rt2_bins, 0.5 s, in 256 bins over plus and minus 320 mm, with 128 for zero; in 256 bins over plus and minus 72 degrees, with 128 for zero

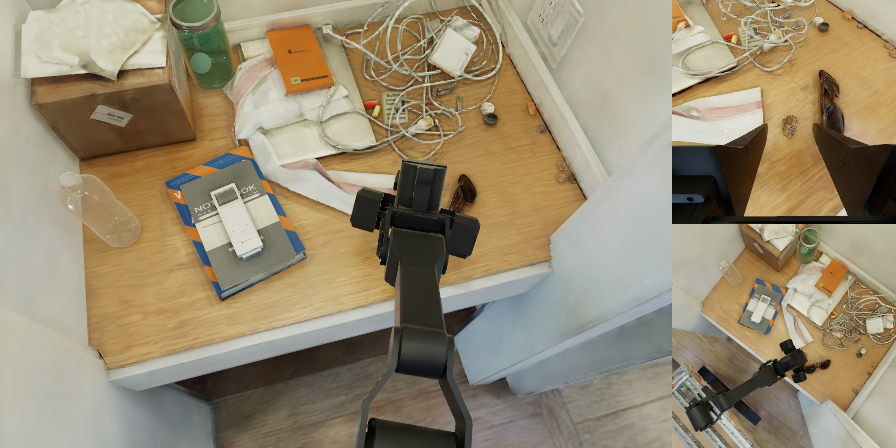R 475 -183 57, 57 -29 -77, -46 -89 0, 52. Camera 148 7 775, 42 -7 -91, -17 -99 0

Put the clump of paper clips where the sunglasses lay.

0 134 125 114 128 128 128 116
